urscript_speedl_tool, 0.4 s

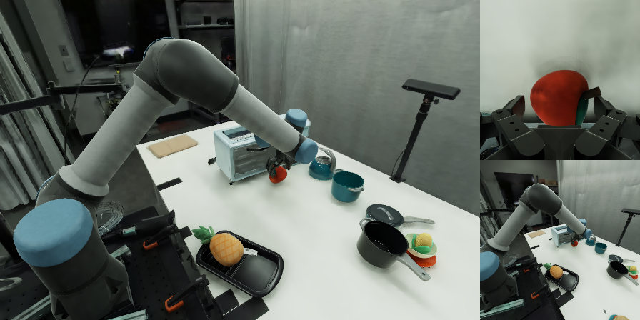R 147 568 874, -13 95 27, -89 0 -45, 85. Camera 628, -2 50 87, 100 5 0

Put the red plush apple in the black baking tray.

speedl(in_tool([0.001, -0.001, 0.054, 0.00, 0.00, 0.00]), a=5)
rq_move(12)
